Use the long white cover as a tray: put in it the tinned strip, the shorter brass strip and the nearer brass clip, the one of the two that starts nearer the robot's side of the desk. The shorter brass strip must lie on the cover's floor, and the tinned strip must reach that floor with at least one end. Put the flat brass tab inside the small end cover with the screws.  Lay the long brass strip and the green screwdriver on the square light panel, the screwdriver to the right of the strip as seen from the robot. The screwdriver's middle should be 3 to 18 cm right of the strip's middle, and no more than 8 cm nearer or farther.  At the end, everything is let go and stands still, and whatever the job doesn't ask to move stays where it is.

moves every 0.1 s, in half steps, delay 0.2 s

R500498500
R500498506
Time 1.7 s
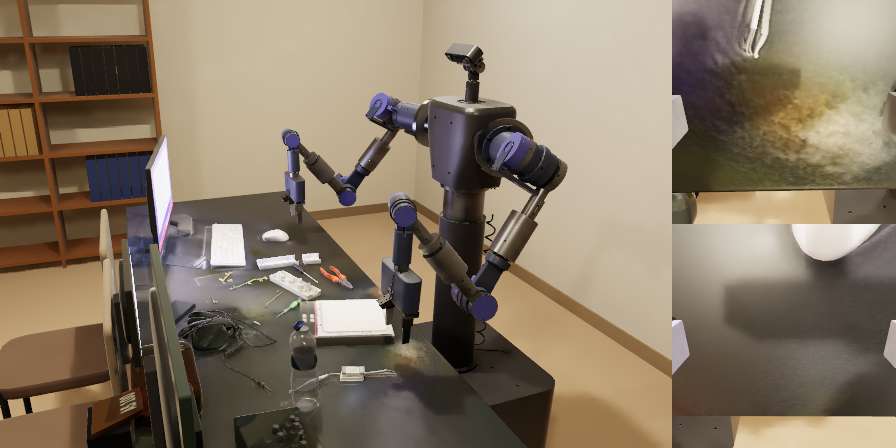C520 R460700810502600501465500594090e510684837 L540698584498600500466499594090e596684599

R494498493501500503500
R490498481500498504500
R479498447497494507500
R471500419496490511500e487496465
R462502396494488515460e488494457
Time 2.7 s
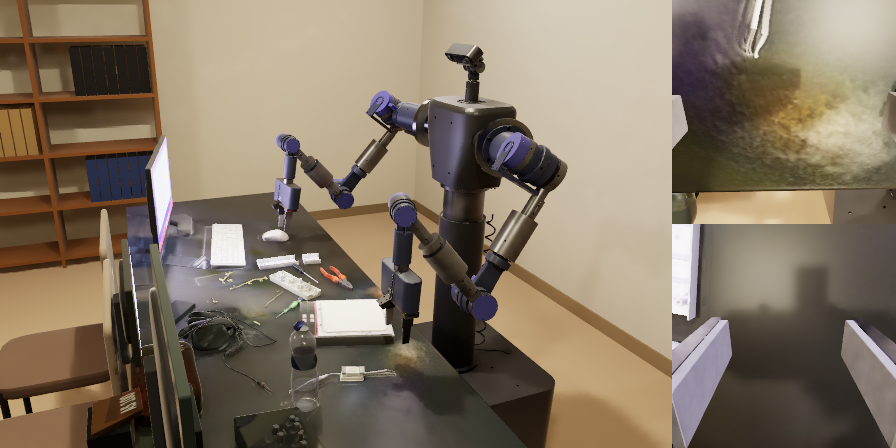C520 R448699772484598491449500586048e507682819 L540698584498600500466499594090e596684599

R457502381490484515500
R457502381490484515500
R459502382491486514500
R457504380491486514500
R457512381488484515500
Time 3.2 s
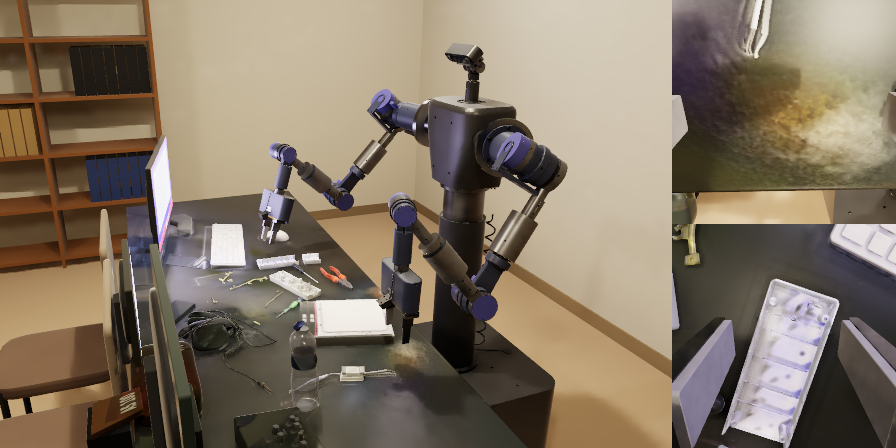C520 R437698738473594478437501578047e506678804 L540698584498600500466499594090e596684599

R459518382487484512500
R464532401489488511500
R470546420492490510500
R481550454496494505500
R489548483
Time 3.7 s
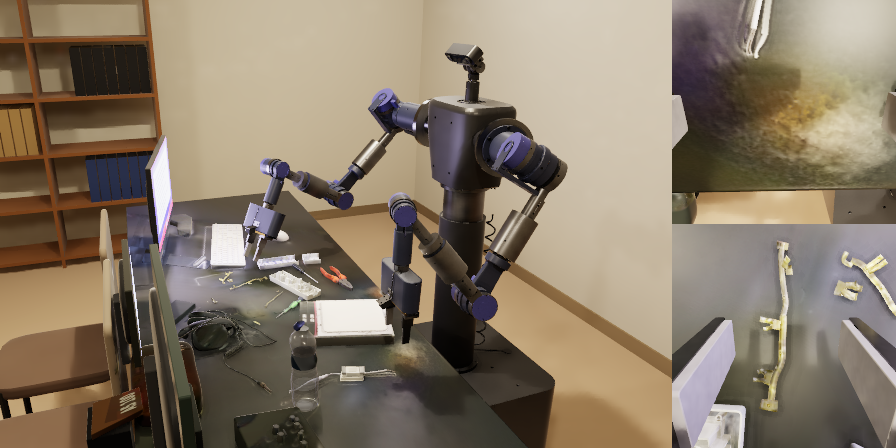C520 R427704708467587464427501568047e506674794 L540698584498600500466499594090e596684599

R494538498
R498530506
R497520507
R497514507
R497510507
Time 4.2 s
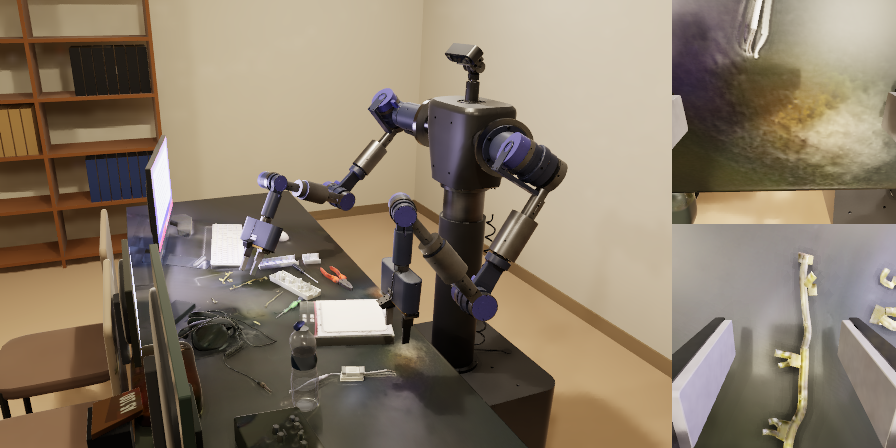C520 R426711705467587463426501568047e507675793 L540698584498600500466499594090e596684599

R497508507
R497508507
R495506507
R495506507
R499504504
R499504504
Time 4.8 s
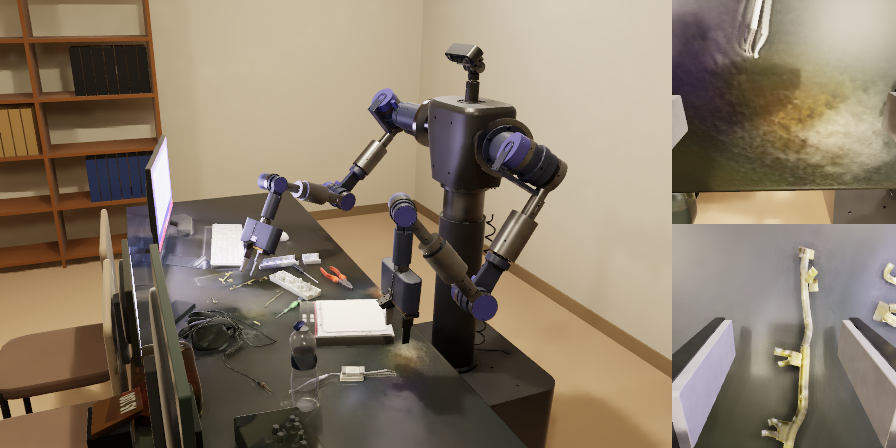C520 R426712705467587463426501568047e508675794 L540698584498600500466499594090e596684599

hold
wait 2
R499510502
R499520504499502502500
R499530504
R499536502
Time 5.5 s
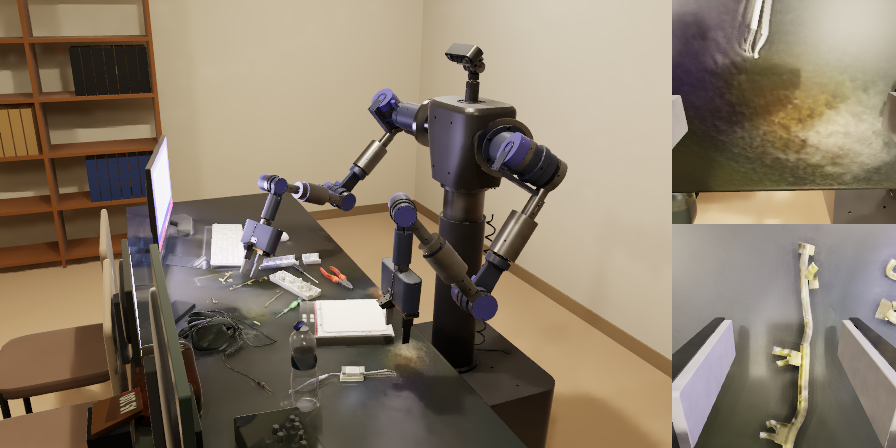C520 R426714705466586463427500568047e508675794 L540698584498600500466499594090e596684599

R499524502
R500512500
R500506500
hold
hold
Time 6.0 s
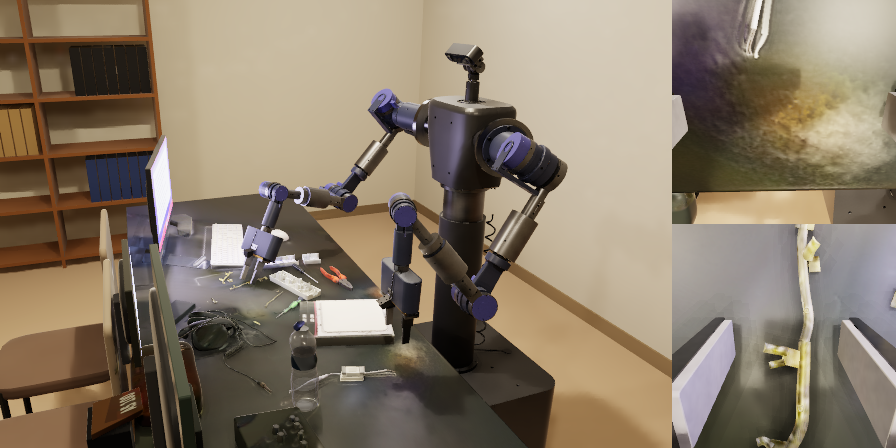C520 R426719705466586463427500568047e510677795 L540698584498600500466499594090e596684599

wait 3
R500502500
R500504500
hold
R500504500
hold
R500504500
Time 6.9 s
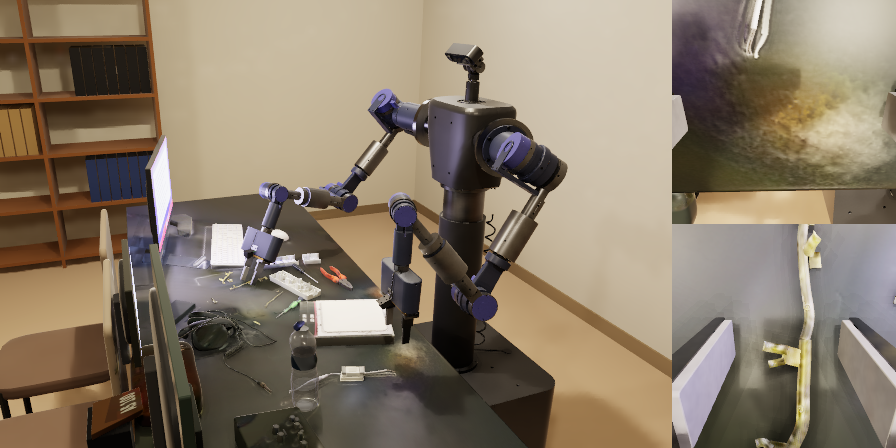C520 R426720705466586463427500568047e510677796 L540698584498600500466499594090e596684599

hold
R500504500
hold
R500502500
R500500500
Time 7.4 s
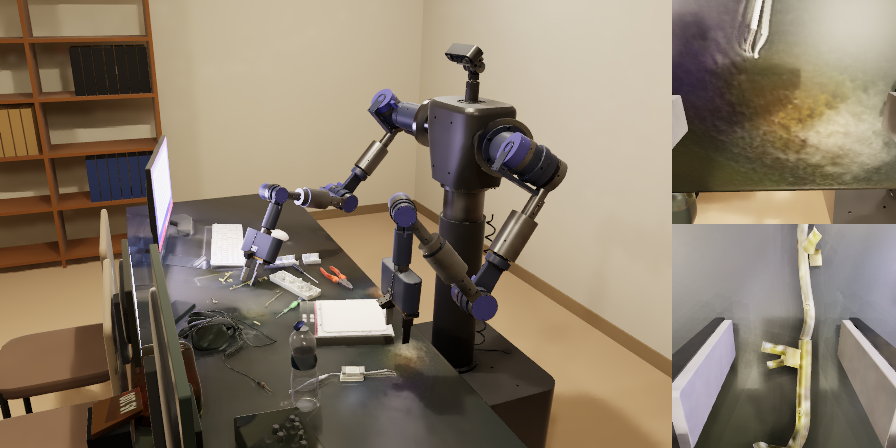C520 R425721705466586463427500568047e510677796 L540698584498600500466499594090e596684599

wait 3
R500500500500500500460
R500500500500500500460
R500500500500500500472
R500500500500500500479
R500500500500500500479
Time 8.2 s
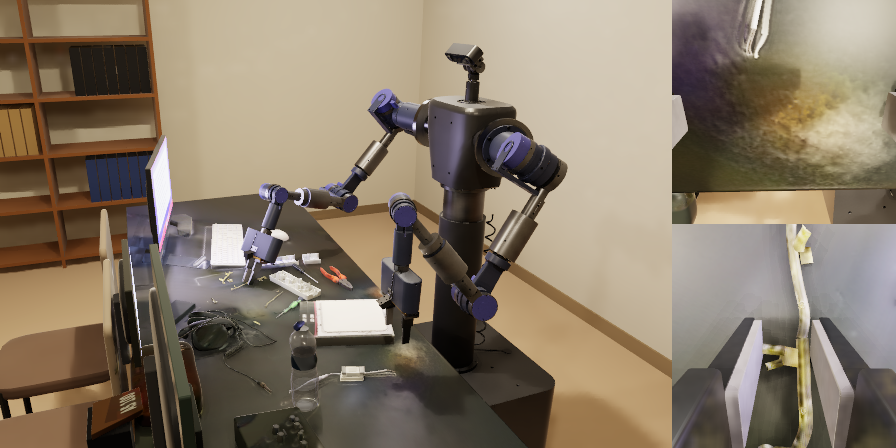C520 R425721705466586463427500568022e510677796 L540698584498600500466499594090e596684599

R500500500500500500479
R500492500
R500482500
R500456500
R501432498
R516432485
R533440474
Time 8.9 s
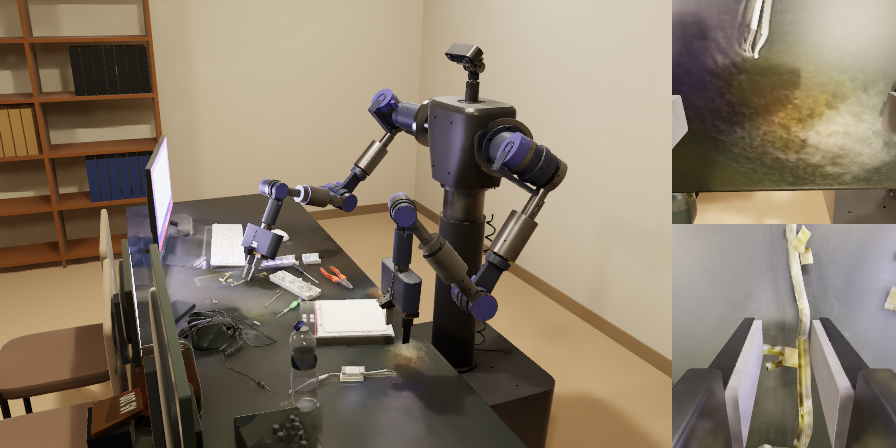C520 R426713705466586463427500568022e510676794 L540698584498600500466499594090e596684599

R564462449500496500490
R586486430500494500490
R600496420500492500490
R607500418500492500490
R611498415500494500490
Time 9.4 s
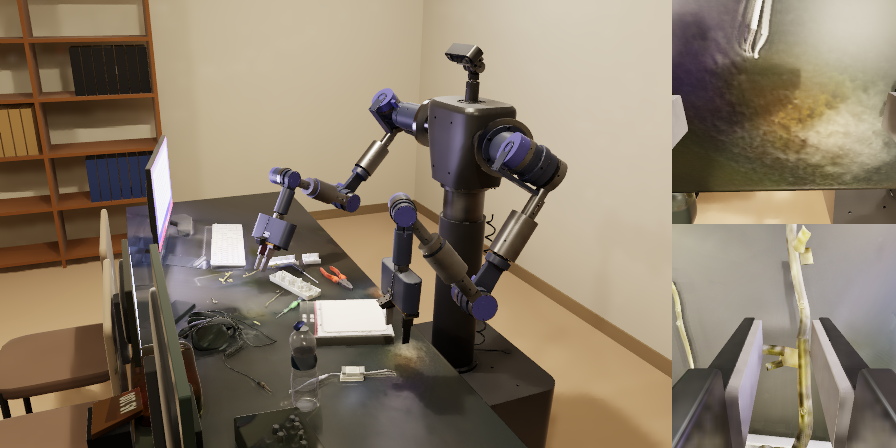C520 R443704692467586462425500566022e515674785 L540698584498600500466499594090e596684599

R611498413500494500490
R611498413498494499490
R609498415498494499490e526486465
R609498415500492500490e515480465
R609498415502492501490
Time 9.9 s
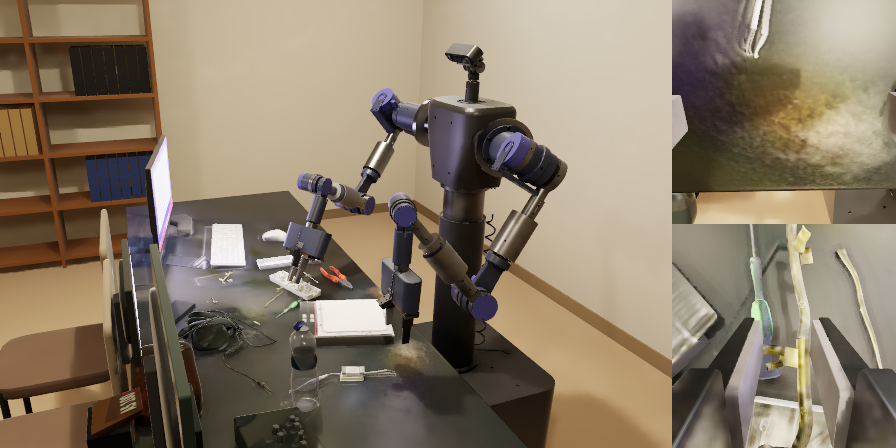C520 R473704669469587460422501562022e528672773 L540698584498600500466499594090e596684599

R609498415500494500490
R611498415500492500490e524466453
R608500417500492500490e516460452
R604498417499494502490
R593506428500494500490
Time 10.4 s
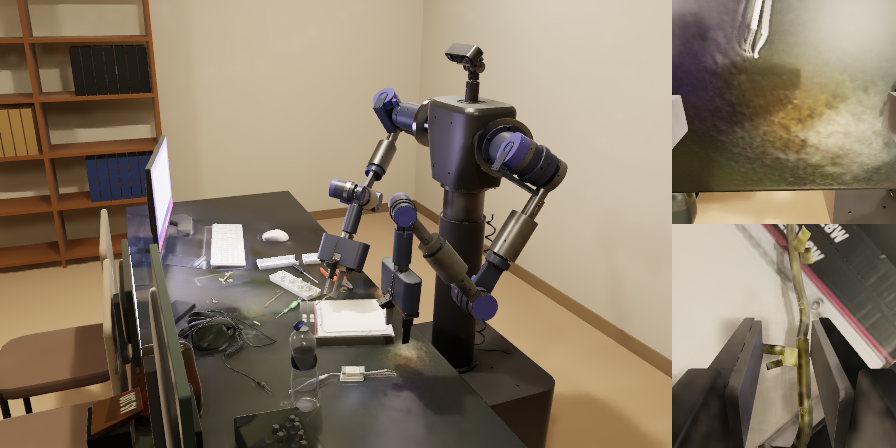C520 R502705647472587459418500557022e531663762 L540698584498600500466499594090e596684599

R572510439499494502490
R541518464
R511520483500496504490
R503520493
R501514498
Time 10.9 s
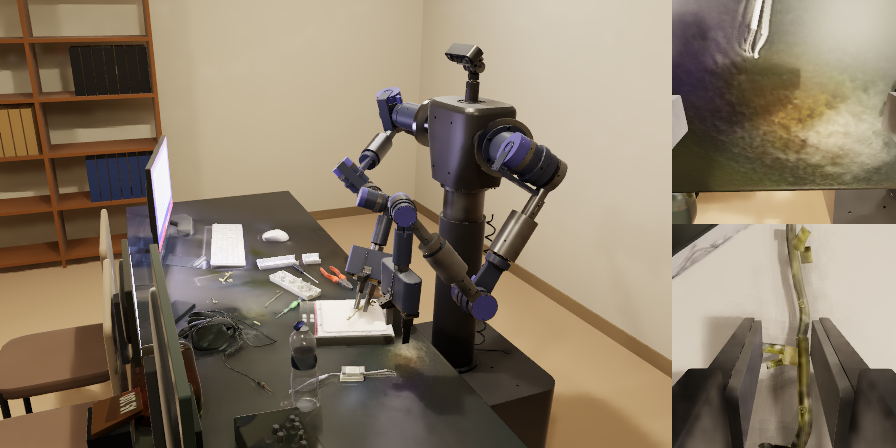C520 R520710634473587458416501554022e523649753 L540698584498600500466499594090e596684599

R498508499e503506503
R498504499e506508502
R500502500500500500514
R500500500500500500510
hold
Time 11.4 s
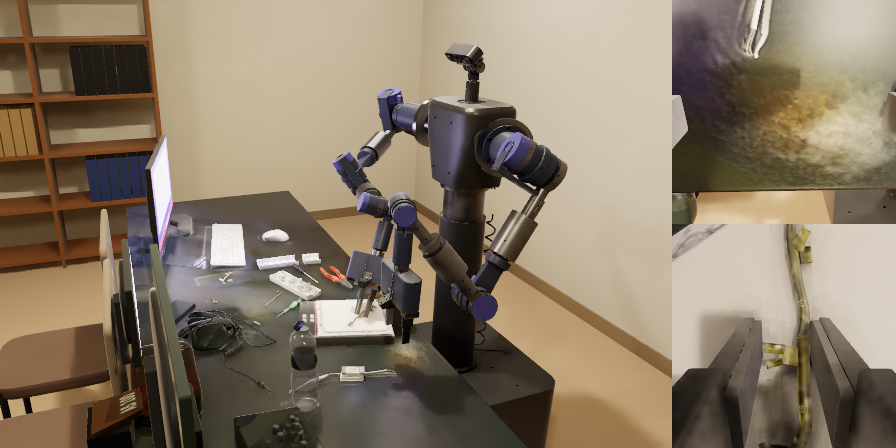C520 R520712634473587458416500554027e520646752 L540698584498600500466499594090e596684599

hold
hold
hold
R500490500
R500482500
R488464508500502500500
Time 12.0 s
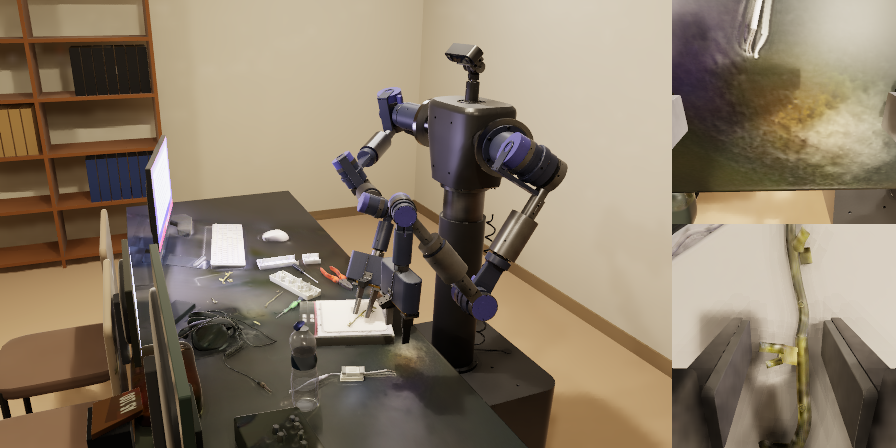C520 R519711634473586458416500554032e520646752 L540698584498600500466499594090e596684599

R477446515500506500500e499512508
R444454535499514502500e493532525
R418474555497520501500
R400490567497524501500
R384500576499526502500e463540552
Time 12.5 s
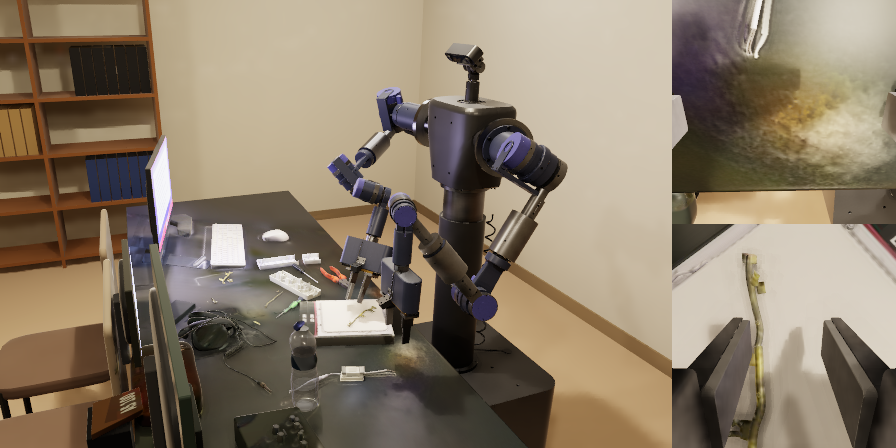C520 R509701640469586459421500561032e516649757 L540698584498600500466499594090e596684599

R383500578499526502500e474544552
R385504579499528502500
R384504576499528502500
R384502576499526502500
R383502580499526504500e481526546
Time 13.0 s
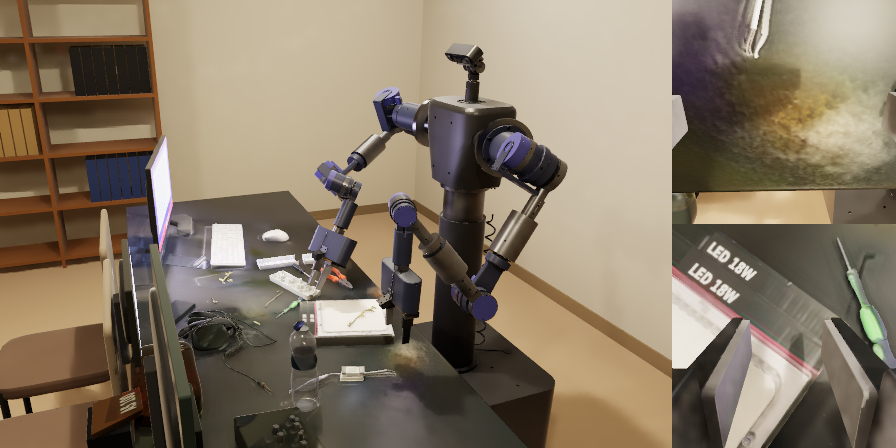C520 R478700660458585468439500579032e506657770 L540698584498600500466499594090e596684599

R381500579499528504500e491528541
R385502579497528501500
R386502577499528502500
R383502580499528502500
R383500578499526502500e486504525
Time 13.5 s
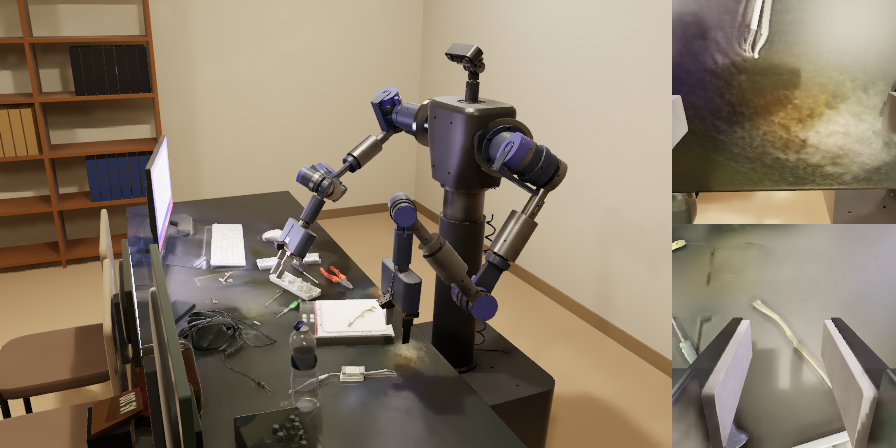C520 R447701681449583478461500592032e498661780 L540698584498600500466499594090e596684599

R383500578499526504500e491502518
R388500578499528504500
R390506576499528502500
R387510575501526503500
R403528564501522503500e491490501
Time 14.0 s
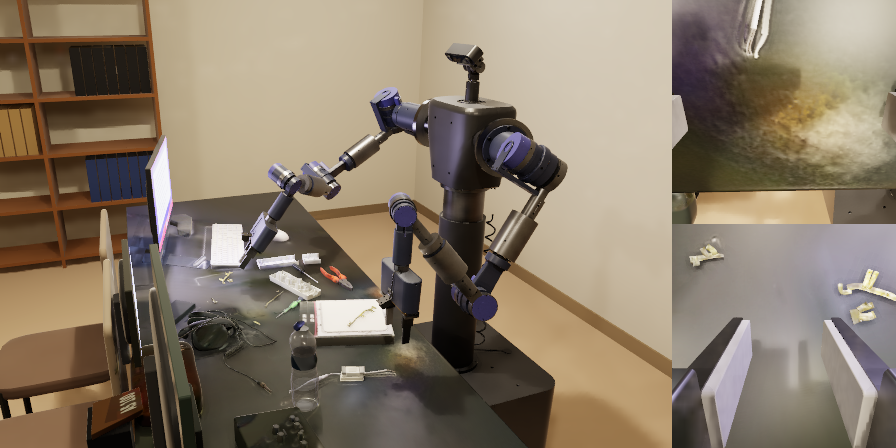C520 R416701702443582491486500599032e493660786 L540698584498600500466499594090e596684599

R422540554499518502500e501496496
R453544534500512500500
R479542516
R493532506
R497522501
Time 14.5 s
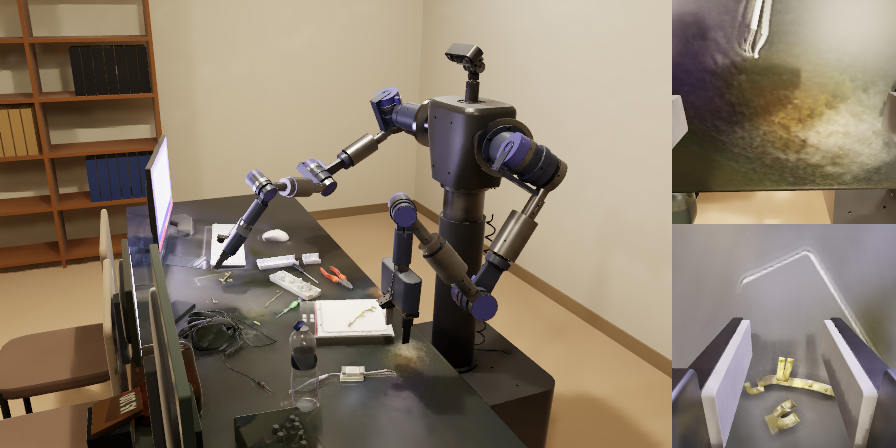C520 R398710714441581500500500600032e490658787 L540698584498600500466499594090e596684599

R500514500
R500506500e514506492
Re512506492
hold
hold
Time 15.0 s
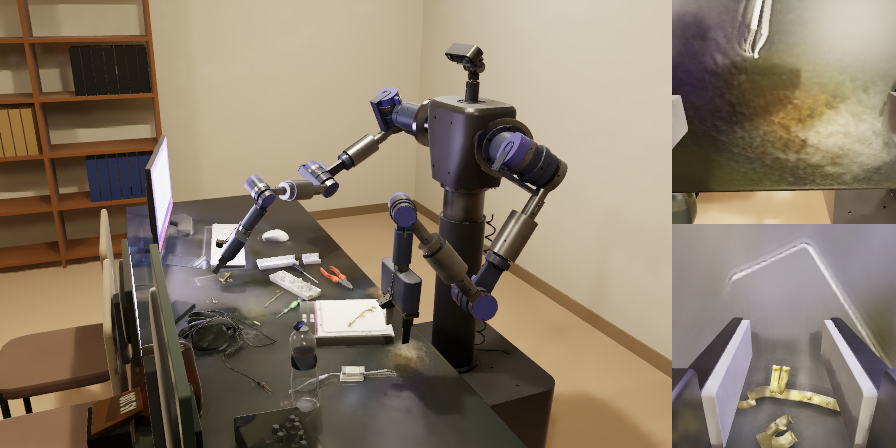C520 R397713714441581500500500600032e492659787 L540698584498600500466499594090e596684599

hold
hold
hold
R501508498500506500500
R501516496500510500500
R502524494500506500500
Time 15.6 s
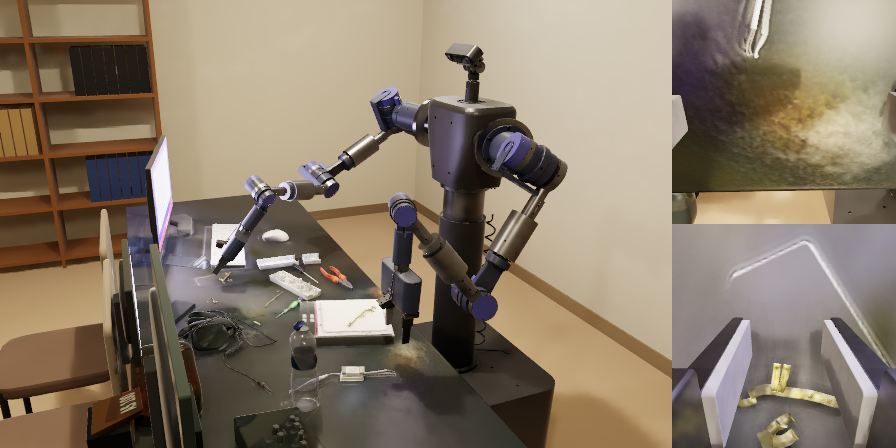C520 R398715714442581501502500600032e492659786 L540698584498600500466499594090e596684599

R501530496500504500500
R501520498
R500510500
R500504500
Re510504495
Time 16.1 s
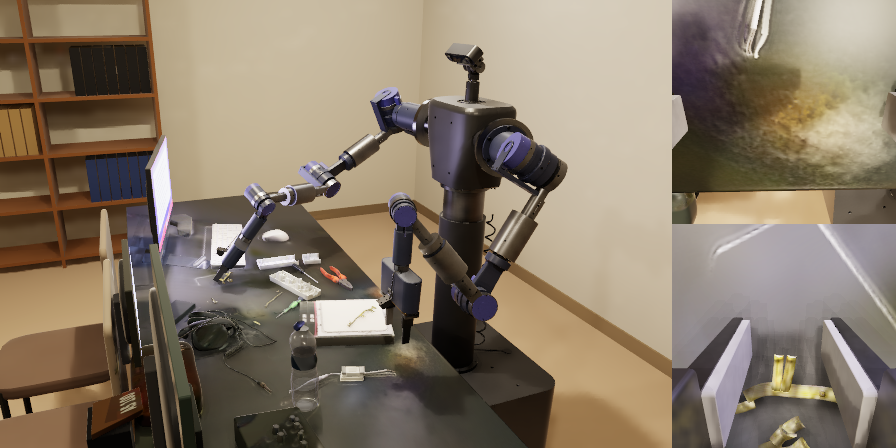C520 R398720714442581503506500600032e494658783 L540698584498600500466499594090e596684599

Re508504495
hold
hold
hold
hold
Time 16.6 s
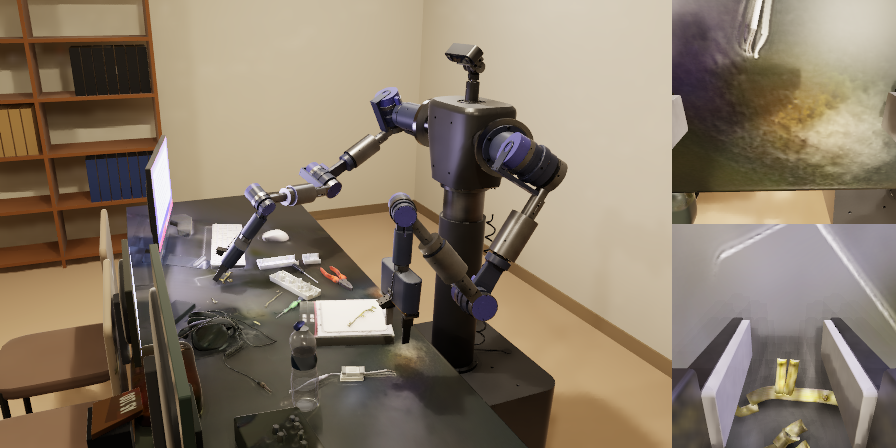C520 R398720713441581504506500600032e494658782 L540698584498600500466499594090e596684599

hold
R498502499
hold
R500502500
R500502500
R500504500
R500504500
R500504500
R500500500
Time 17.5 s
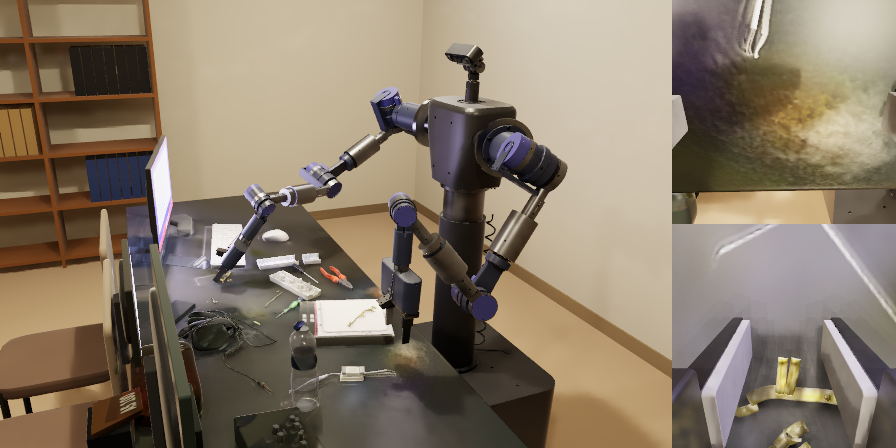C520 R398720713441581503506500600032e494658782 L540698584498600500466499594090e596684599

hold
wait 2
R500502500500500500469
R500500500500500500469
R500498500500500500487
R500500500500500500490
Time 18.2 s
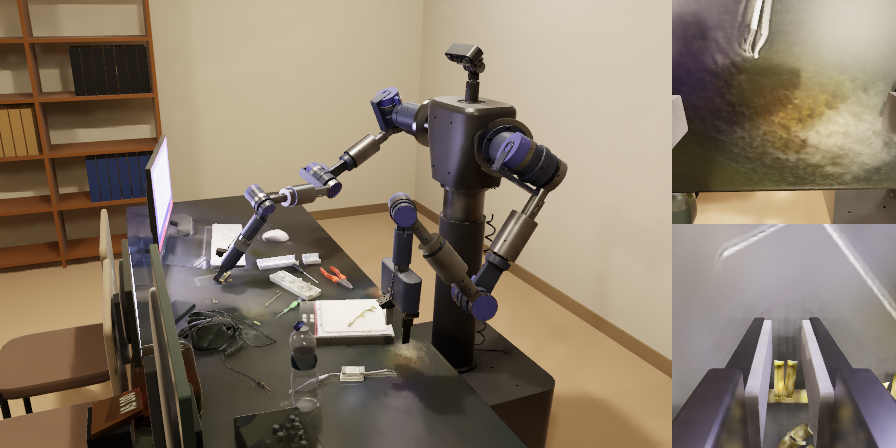C520 R397720713441581503506500600011e494658782 L540698584498600500466499594090e596684599

R500502500500500500490
R500500500500500500490
R500490500
R500482500
R507462505500492500490
R514442507500486500490
R534450519500468500490
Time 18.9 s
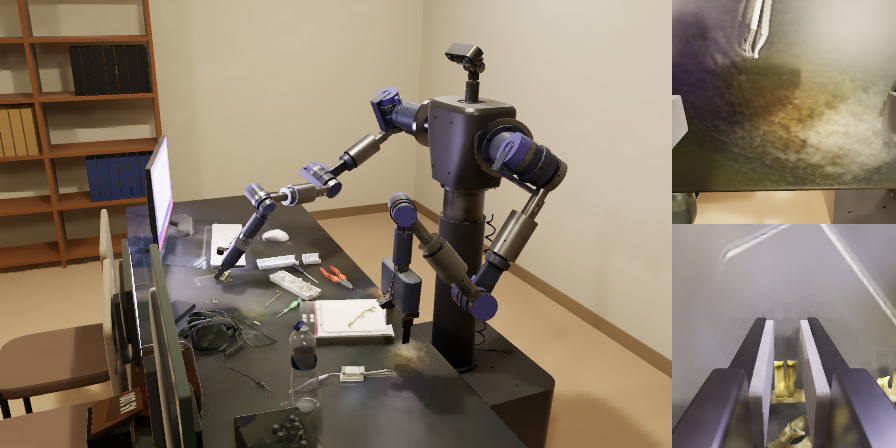C520 R399716713441581502503500600011e495661786 L540698584498600500466499594090e596684599

R553466530500448500490
R567486538498438499490e530578620
R578506544500432500490e532568627
R579508546498430499490
R576506548501430498490
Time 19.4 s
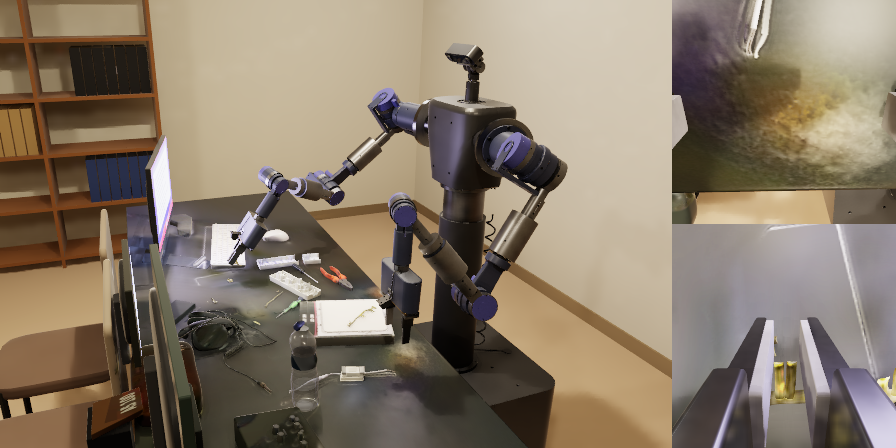C520 R414708720448581473454499589011e497673809 L540698584498600500466499594090e596684599

R576504548501430498490
R576504548498430499490
R576502548498430499490
R576502548500430500490
R577502546501430498490
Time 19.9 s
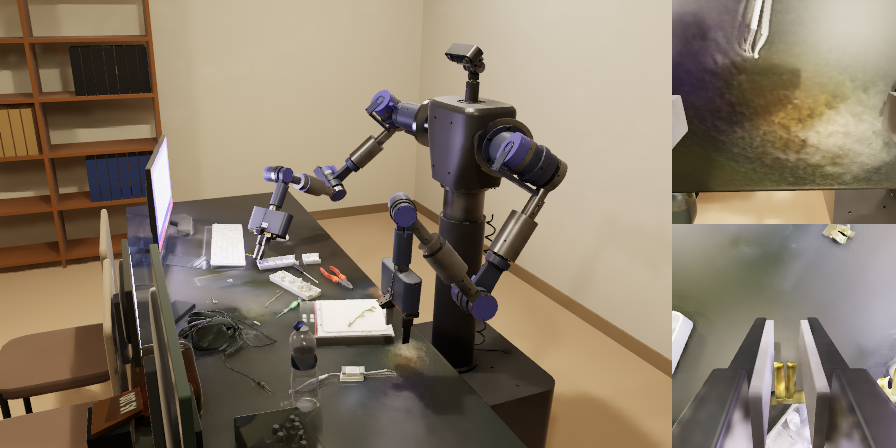C520 R436709731477581445407500538011e499678839 L540698584498600500466499594090e596684599

R578500544501432498490e493488536
R563502536500442500490e495492519
R553508530501452498490
R531514520501472498490
R514516507498488499490
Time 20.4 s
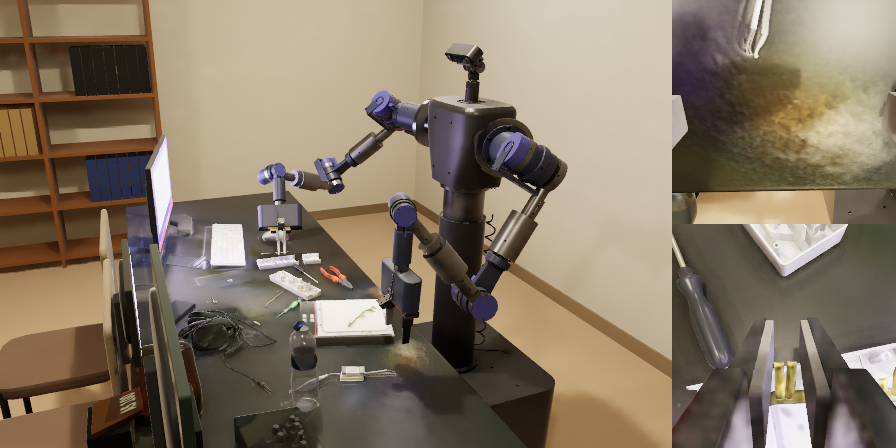C520 R455709742512581442402499478011e497675850 L540698584498600500466499594090e596684599

R506516502
R500512500
R500506500
R500504500
hold
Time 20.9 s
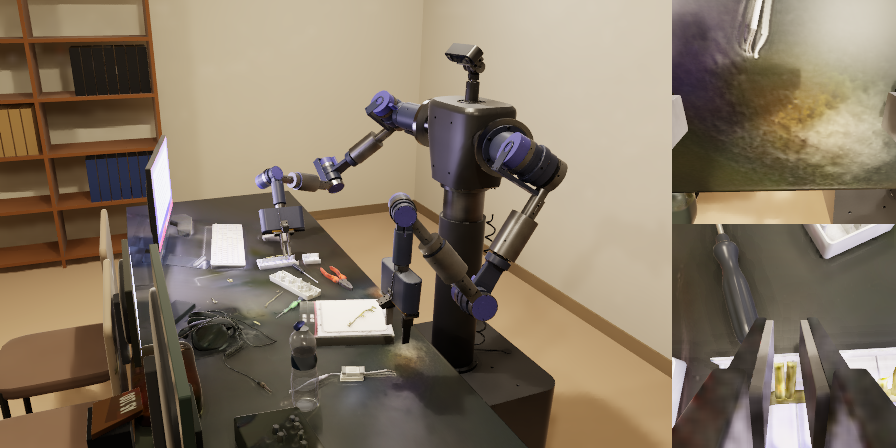C520 R456712743516581443404500473011e497675851 L540698584498600500466499594090e596684599

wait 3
R503504499
R505510498503502499490
R503514499
R503516499
R501512498
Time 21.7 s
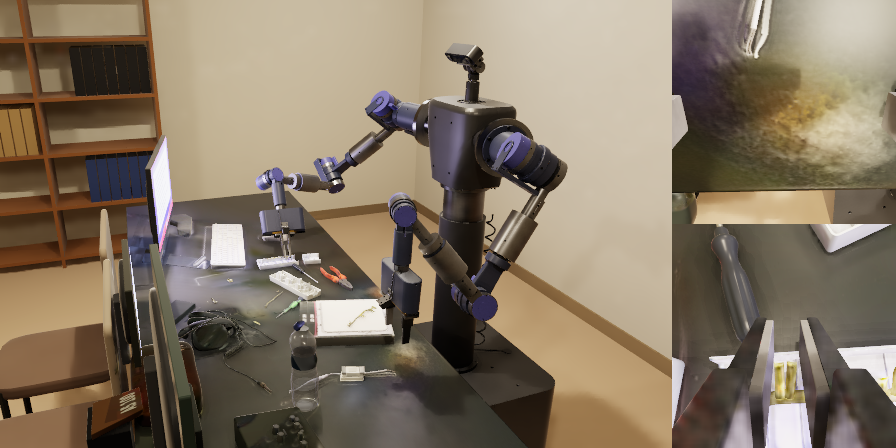C520 R457714743516581443403500474011e498676851 L540698584498600500466499594090e596684599

R500506500
R500502500500500500514
R500500500500500500510
hold
hold
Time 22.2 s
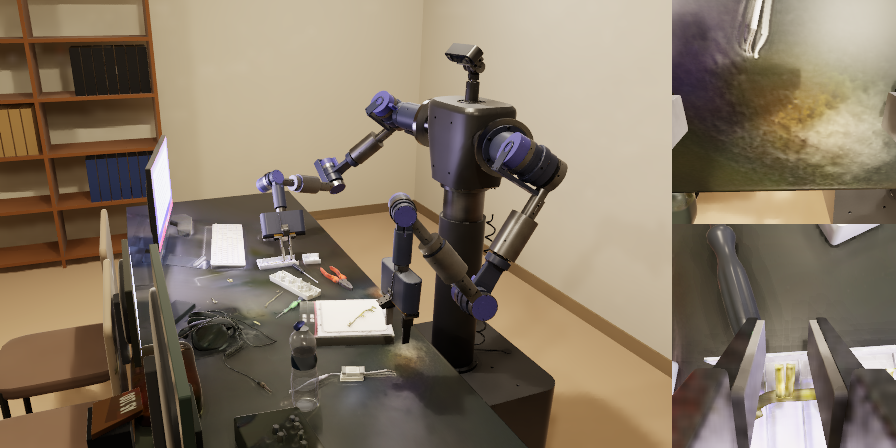C520 R457716743516581444403501474023e498676851 L540698584498600500466499594090e596684599

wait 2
R500492500
R500484500
R499464487502504501500
R496446475504508501500
R493454440507516503500
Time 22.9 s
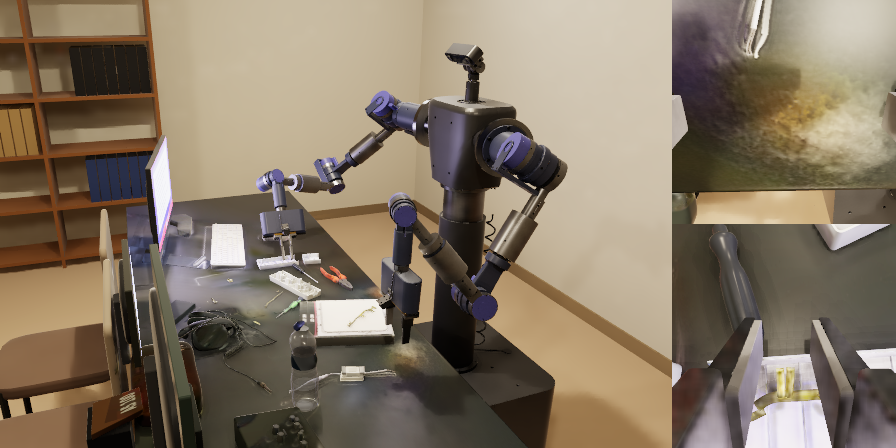C520 R457713742515582444403501476022e497675847 L540698584498600500466499594090e596684599

R491470409514526503500
R491482386516532502507
R489492370518534503507
R490496368519534501500
R488494365519536501500e504464335
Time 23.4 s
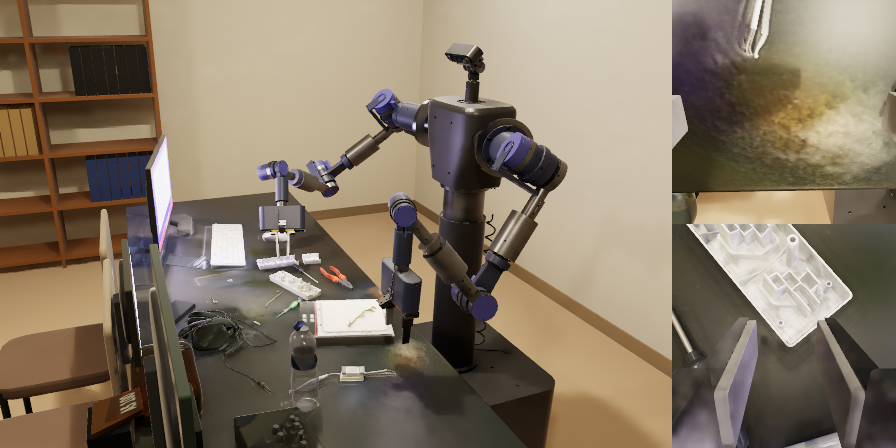C520 R454706718500589454400501502028e492671824 L540698584498600500466499594090e596684599

R490496366518534498500e514452330
R493502371518534496500
R494514391516530497500
R500520404511524498500
R499526440507514498500
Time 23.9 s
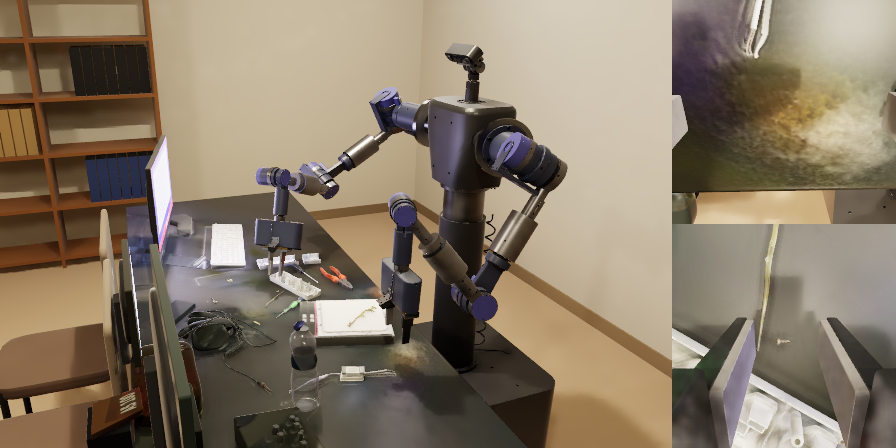C520 R451707684490595471406500534028e493660786 L540698584498600500466499594090e596684599

R496530475503506499500e524484460
R502526488e523502479
R504520495
R502512501
R500506500
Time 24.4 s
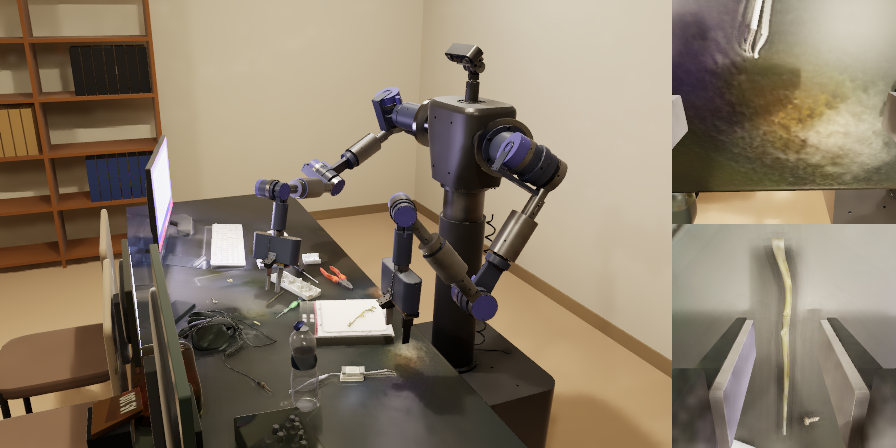C520 R450714677489596476409500541028e498653773 L540698584498600500466499594090e596684599

hold
hold
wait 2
R500508500
R503516499503498499500
R503524499
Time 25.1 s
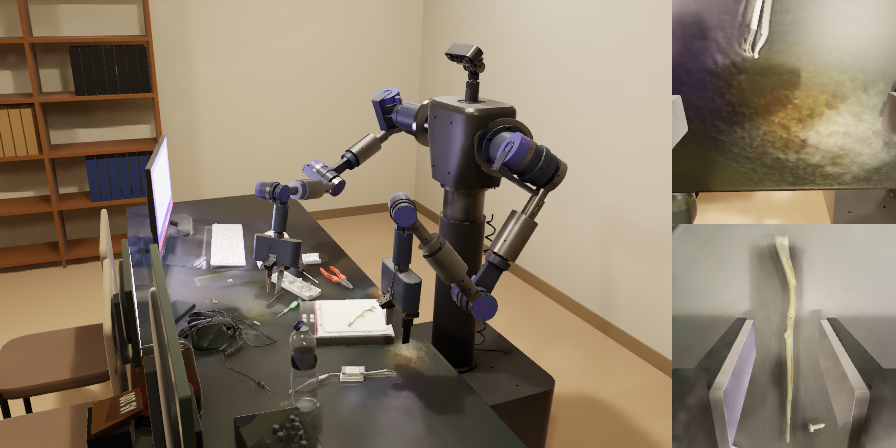C520 R450716677489596476409500541028e498653773 L540698584498600500466499594090e596684599

R503530499
R500522500
R500512500
hold
Re510504497
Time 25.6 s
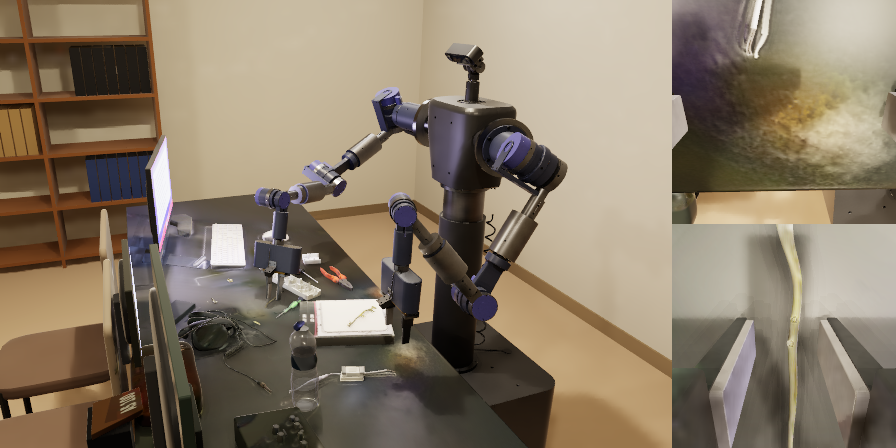C520 R451721677490597477409500541028e499653772 L540698584498600500466499594090e596684599

Re510504497
hold
hold
hold
hold
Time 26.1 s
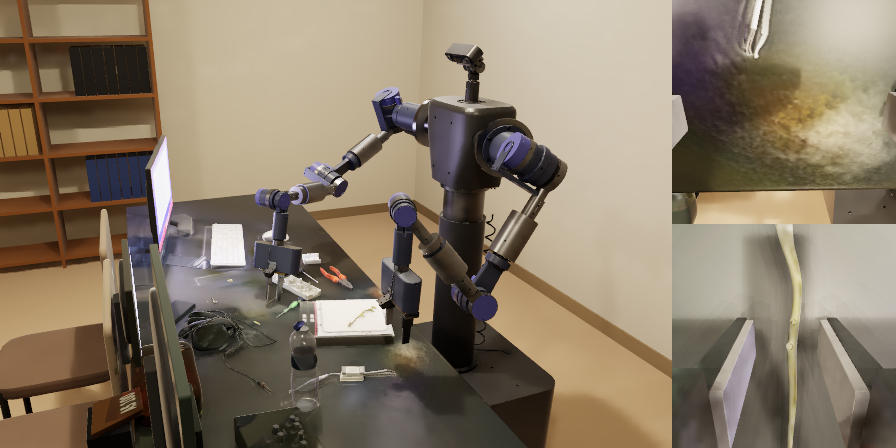C520 R451722677490597477409500541028e500654771 L540698584498600500466499594090e596684599

R500502500
hold
R500504500
hold
R500504500
R500500500
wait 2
